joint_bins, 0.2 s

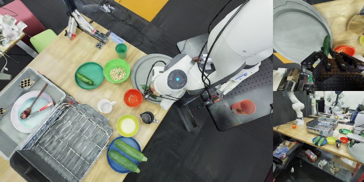R joints 25 29 -27 -145 -25 177 89, 472 -31 64, 12 -20 -97, 89 45 2, 31. Camera 615 165 854, -9 -27 -96, -94 33 0

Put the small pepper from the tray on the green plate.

128 127 128 128 128 127 128 86
